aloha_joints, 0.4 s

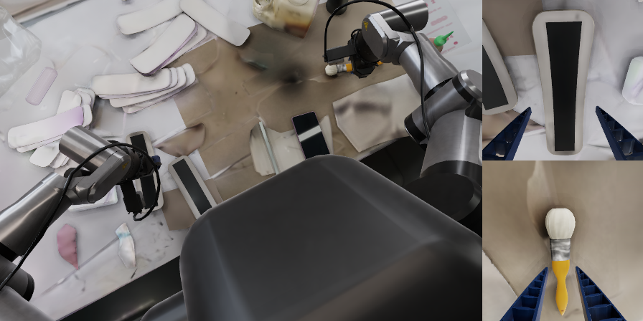R joints -32 -56 23 -48 120 -63 7, 379 -528 22, 10 -9 -99, 95 -30 13, 38. L joints -66 52 -82 -91 -108 -63 44, 370 189 50, 0 0 -100, 22 98 0, 87. Camera 138 -11 905, 15 -8 -99, -46 -89 0
[-1.144, 0.900, -1.427, -1.586, -1.883, -1.105, 0.773, 0.86, -0.562, -0.974, 0.408, -0.846, 2.096, -1.105, 0.115, 0.37]

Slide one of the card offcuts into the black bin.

[-1.141, 0.885, -1.427, -1.554, -1.882, -1.098, 0.788, 0.86, -0.533, -1.007, 0.398, -0.926, 2.091, -1.130, 0.173, 0.38]
